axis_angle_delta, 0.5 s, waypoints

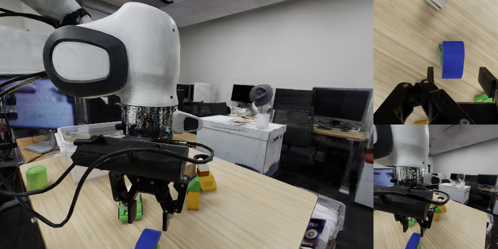R 327 -371 105, -1 0 -100, -43 90 1, 61. Camera 135 -585 356, 79 57 -23, 59 -80 5

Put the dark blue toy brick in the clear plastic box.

position: 0.2 0.1 -4.9; rotation: -0.40 -0.89 -0.23 0.5; gripper: 6.1
